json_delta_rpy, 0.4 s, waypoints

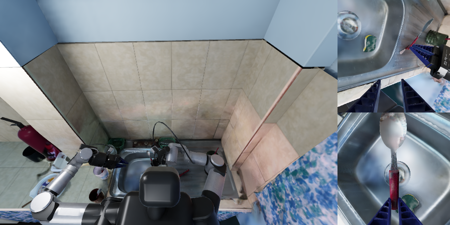R 359 63 128, 20 54 -82, 66 -69 -29, 12. L 320 249 206, 16 -72 -68, 30 -62 73, 32. Camera -111 -69 1156, 70 1 -71, 0 -100 -2

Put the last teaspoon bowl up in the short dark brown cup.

{"right": {"position": {"x": -0.5, "y": 32.9, "z": 13.2}, "rotation": {"roll": 0.0, "pitch": -9.8, "yaw": 12.0}, "grip": 0.00}, "left": {"position": {"x": 29.9, "y": -44.2, "z": -6.5}, "rotation": {"roll": 0.9, "pitch": -11.3, "yaw": -11.7}}}
